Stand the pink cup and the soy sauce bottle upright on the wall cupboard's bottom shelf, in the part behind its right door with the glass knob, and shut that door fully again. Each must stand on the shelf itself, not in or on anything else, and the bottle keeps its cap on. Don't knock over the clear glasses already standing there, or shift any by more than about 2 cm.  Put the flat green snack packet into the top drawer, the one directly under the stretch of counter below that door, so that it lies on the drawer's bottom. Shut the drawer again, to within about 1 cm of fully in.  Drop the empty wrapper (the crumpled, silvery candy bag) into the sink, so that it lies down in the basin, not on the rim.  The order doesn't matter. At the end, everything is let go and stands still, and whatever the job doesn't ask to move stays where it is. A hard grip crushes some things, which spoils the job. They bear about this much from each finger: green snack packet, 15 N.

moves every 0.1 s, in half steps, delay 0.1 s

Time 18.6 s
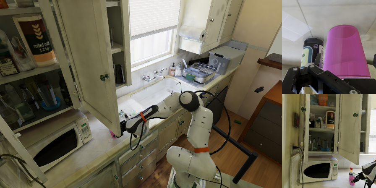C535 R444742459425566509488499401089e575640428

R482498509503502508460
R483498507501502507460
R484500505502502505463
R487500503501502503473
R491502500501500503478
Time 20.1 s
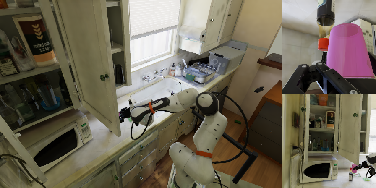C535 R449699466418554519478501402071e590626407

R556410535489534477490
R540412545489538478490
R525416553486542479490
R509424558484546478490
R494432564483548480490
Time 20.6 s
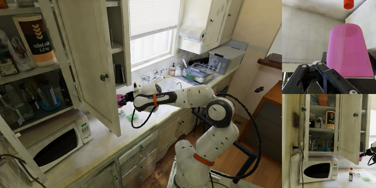C535 R457669476423553535460502409071e590615384

R482446571482550478490
R473460576482552478490
R469486574480550478490
R468508571479546480490
R472540564480538481490
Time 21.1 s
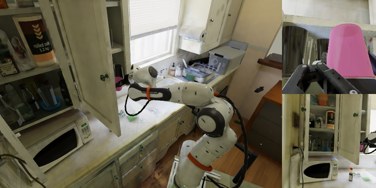C535 R455639486434553553437501422071e577609370

R476558555480532483490
R484582541480524483490
R487596529480518483490
R491604522481514484490
R494608517481512484490
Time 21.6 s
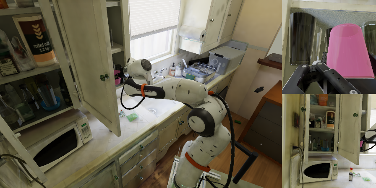C535 R453631492441554560429500429071e569608370

R495608515481510484490
R493608514481510484490
R491594513485510486490
R491570509489508490490
R494540504494504495490
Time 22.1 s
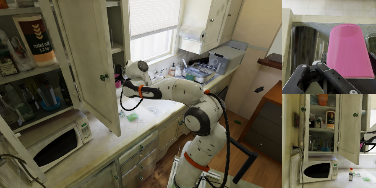C535 R452641494446561558427501432071e565608371

R500514500
R504494497
R505488496
R505490496
R504494493
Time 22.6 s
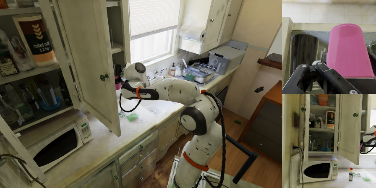C535 R451645495449563558426501433071e563608372

R504496493
R503500495
R501502494
R500504496
R500504496
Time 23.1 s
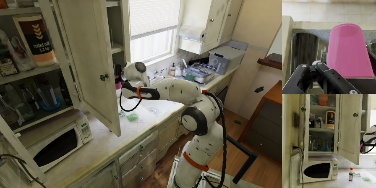C535 R452644494448563558425500433071e563608372

R500504496
R500504496
R500504496
R499502497
hold
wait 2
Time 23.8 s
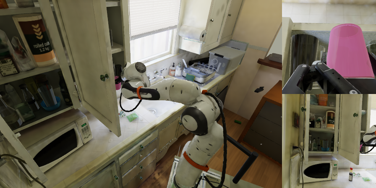C535 R452645494448563558426500433071e562608372

hold
R480504521500510500490
R460508543500522500490
R439512568500530500490
R422516592502536501490
R421518608500532500490
R424516614500526500490
R433512614501520498490
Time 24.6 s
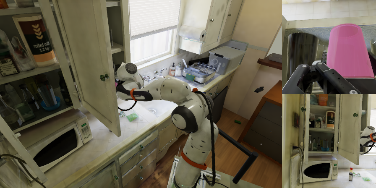C535 R443647501456563563418499443071e553609377

R440510609503514499490
R450518589502510501490
R457528572499508502490
R467532551499506502490
R475530536
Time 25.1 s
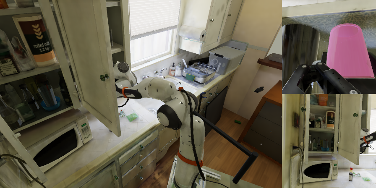C535 R436651514460563567415501448071e541613385

R479518528
R484508523
R486506522
R486506522
R486506522
R486506522
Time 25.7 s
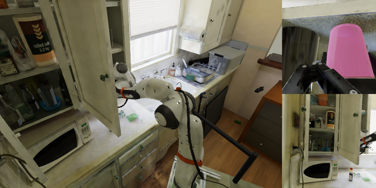C535 R435653515461564567415502448071e538615386

R486506520
R487506516
R491506509
R495506502
R498506499
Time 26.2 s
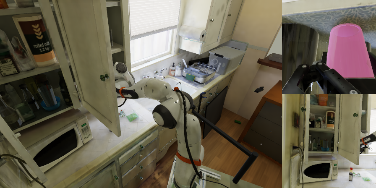C535 R433653519461563567414500449071e536616388

R500506496
R500506496
R500506496
R500506496
R500506496
R502506496
R502506496
R502506496
R502506496
R502506496
R503504495498500499518
R503500495498500499518
R503500495498500499518
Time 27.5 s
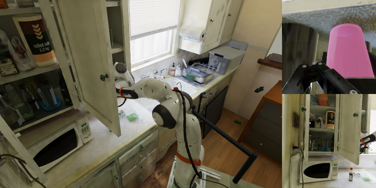C535 R433653519461563567414500450075e536616389

R504496497500500500511
R522474475
R538458452
R557446419
R573442391
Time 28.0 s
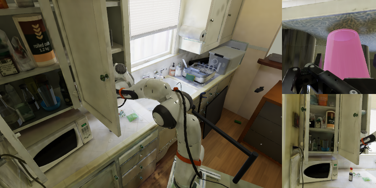C535 R434653515460563567414499450089e539615386

R578460382
R577482384500498496500
R557534392499494493500
R536576397501492489500
R512616405501490489500
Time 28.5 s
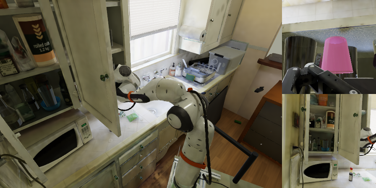C535 R441651499461564566414500449089e550610378

R493638413503488490500
R492646415502488492500
R497644418501490494500
R506640418497496496500
R515636418496500498500
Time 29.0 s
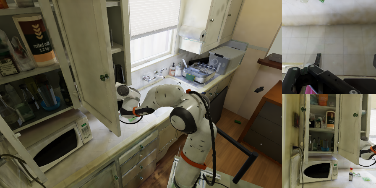C535 R439683481462569562417505444089e552609376

R523626415493502501500
R527620415492504503500
R529598425492504503500
R528582436494506504500
R524554454495504504500
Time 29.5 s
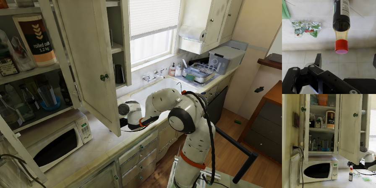C535 R442707466465573559415502447089e550609376

R519536467
R513514484
R509498496
R505490503
R503486504
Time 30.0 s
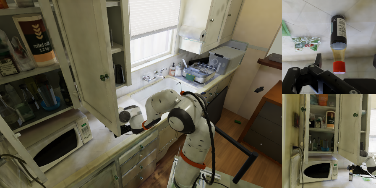C535 R445715460466574558414500450089e549609376

R503486504
R503486504
R503486504
R503486504
R501488503
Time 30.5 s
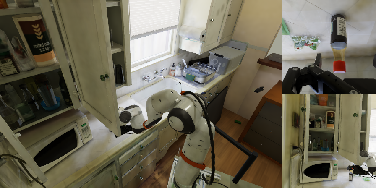C535 R445714460465574558414500448089e550609376

R500490500
R500494500
hold
hold
hold
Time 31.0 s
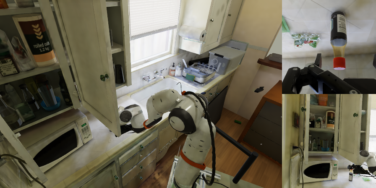C535 R445713460464573558415500448089e550609376

hold
R492524516
R482546536
R469576561
R451600583496502498500
R442604587
R437602585
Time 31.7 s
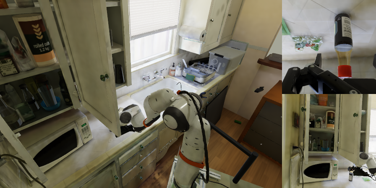C535 R444720466466573559414501449089e544612381

R440584568
R447566556
R459542540
R469524527
R478512518501496503460
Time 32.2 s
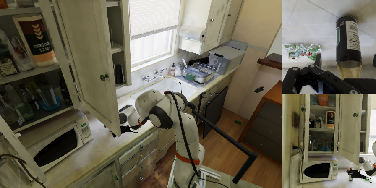C535 R437733476467574558414501450089e531619390

R482506513501496503460
R486506511499498502460
R488508510500498500460
R490510506500500500460
R494508504500500500467
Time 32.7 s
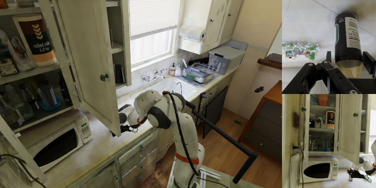C535 R436733477465573558414500449053e529620392

R497504501500500500476
R501504498500500500479
R497478496500500500479
R493452496498500499479
R477422502
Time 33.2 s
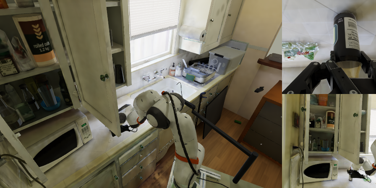C535 R435733478465573558414500449046e529621392

R465398502
R480360503
R504334506505502498490
R537314510505504496490
R566308507505506494490
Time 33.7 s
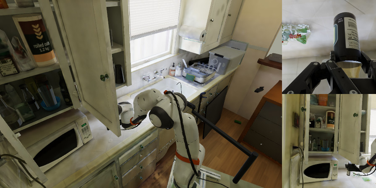C535 R427713481463573558414496449046e534617388

R583310500502506492490
R593318489500506491490
R590324481497500492490
R585328474497496492490
R576330469497488492490
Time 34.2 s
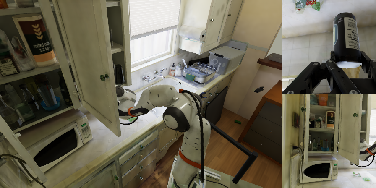C535 R436682486466571561412498453046e547611379

R566328468497484492490
R550330467496474494490
R536332464496466494490
R520354461495462493490
R510376458495460493490
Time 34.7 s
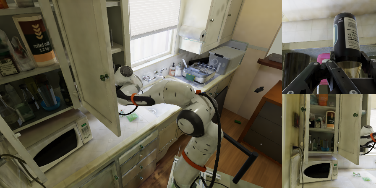C535 R445650485460571558417499444046e558608370

R500410460496464495490
R495434462496468495490
R495464466496476495490
R498482470495482497490
R498492472495488497490
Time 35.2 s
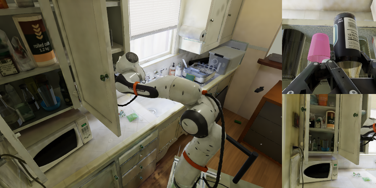C535 R445634483453571552426501432046e561607369

R500496473493490496490
R500496473495490497490
R499494475495490497490
R500492478496492498490
R504494484496494498490
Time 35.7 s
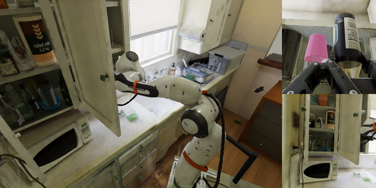C535 R444634481452573549429501430046e561607369

R505496489
R505498494
hold
hold
hold
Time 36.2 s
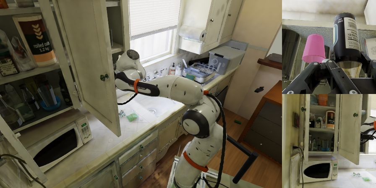C535 R445633479452574547430500428046e562607369

hold
hold
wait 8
R478508520501498503490
R458516539501494503490
R435524561502492501490
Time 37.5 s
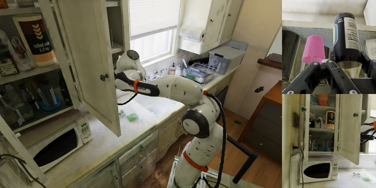C535 R444635479451574546431499428046e560608370

R417524579503492499490
R408518588504494500490
R404512588504496500490
R408506583506496501490
R413500579506498501490
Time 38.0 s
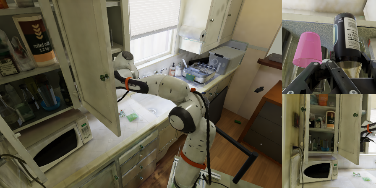C535 R432641490450575544433499425046e549610378

R430506567
R445514555
R463518542
R476518530
R484508523
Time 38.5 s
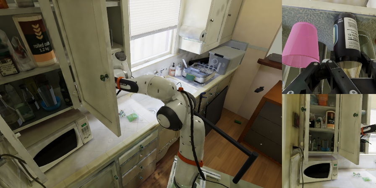C535 R424644497449574544434500425046e539613384

R490506520
R491506518
R491506518
R491506518
R491506518
R492506516
R493506514
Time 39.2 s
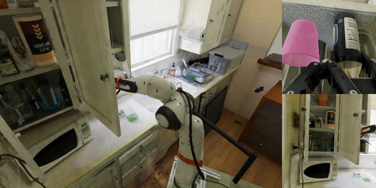C535 R423644498449573545434500425046e538614384

R495506509
R498506504
R500506500
R502506496
R503506495
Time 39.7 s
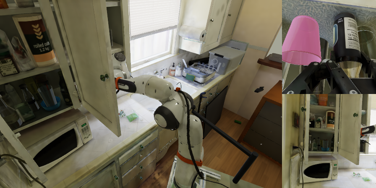C535 R422644500449573546434501425046e537615385

R503506495
R503504495498500499514
R503502495498500499514
R503502495498500499514
R503502495498500499514
R523488476498500499505
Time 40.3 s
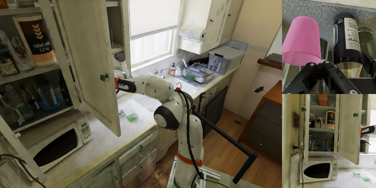C535 R422645500449573546434500425057e537615385

R547472456
R584458424
R614452394
R638458361494502499489
R648470337488506501489
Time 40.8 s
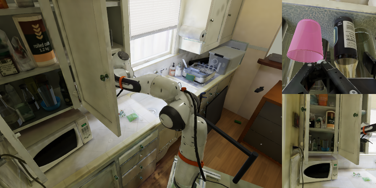C535 R432639493448573545434500425057e548611379

R645486320483510503492
R642498314480512503500
R638506312478514504487
R637510318478516504487
R639510324479518505489
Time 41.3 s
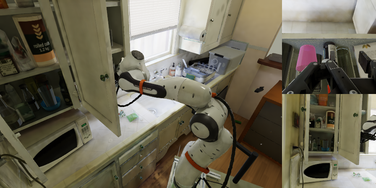C535 R450634466448576539432490428042e571608362

R638508330479520505500
R638508335479520505487
R637508336479522505487
R632510338480522508490
R626512335480524508500
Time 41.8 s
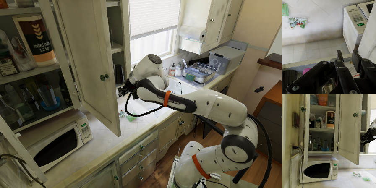C535 R472633432450581531426479436022e596618343

R612518333483526507490
R599524328487530504489
R568538331496536500490
R541548335504542497500
R495564356516550490500
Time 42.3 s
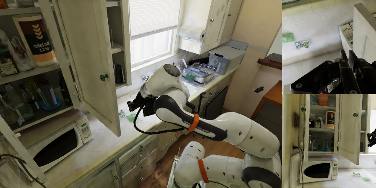C535 R485635398455583533418476449012e608632326

R460574376526554484500
R428578407532554481500
R409574431533554479500
R396550479527546482500
R387524514522538489500
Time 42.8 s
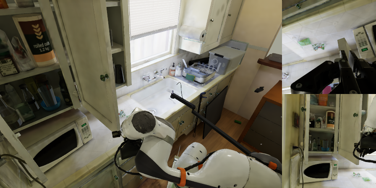C535 R474651377476579556405494468012e600638312

R386496561512526495500
R384478591507516499500
R396470593503510504500
R410470584502506505500
R440470552502506505500
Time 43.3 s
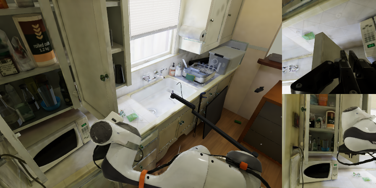C535 R453656388488577563402502479012e576629310

R465470525504504506500
R483470507508504506500
R495470502510506507500
R499472502510506507500
R502474505510506507500
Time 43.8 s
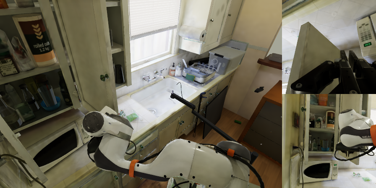C535 R448655391488578561402502479012e570624314

R504478506508506506500
R504484505507504504500
R504492502
R504496502
hold
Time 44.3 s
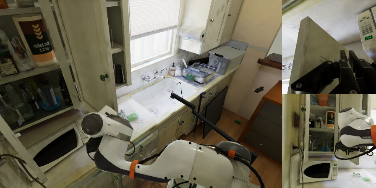C535 R448652392488575565402500482012e570624314

hold
hold
R502504501
R502504501
R502504501
R502504501
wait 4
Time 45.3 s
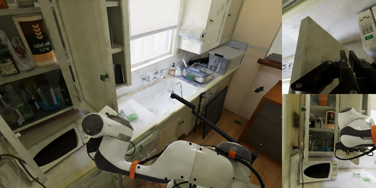C535 R448652392488575565402500482012e570625313

hold
R522500523500496500500
R542500546500494500500
R574502580500490500500
R594504602503486499500
R605506621503482499500
R607510629505480498500
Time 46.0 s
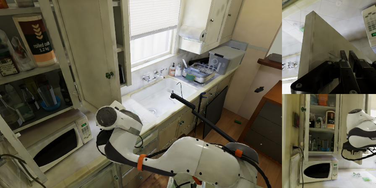C535 R457652403484575565402498478012e576625314

R598512633505478498500
R589514633505478498500
R574516636505476498500
R563516642504476497500
R546518644504476497500
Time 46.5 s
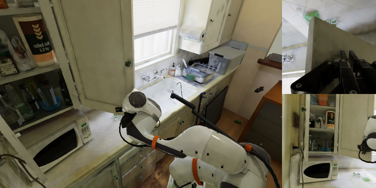C535 R476652432475572565406498466012e584625318

R531518650502476496500
R512520657502476496500
R499520661502476496500
R485520667502478496500
R472516670500478496500
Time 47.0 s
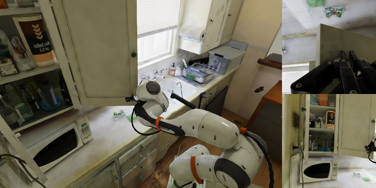C535 R482654456466569564411498455012e583618328

R455512672500478496500
R442510675500476496500
R433512668499478497500
R426512660499480497500
R424512641499482497500
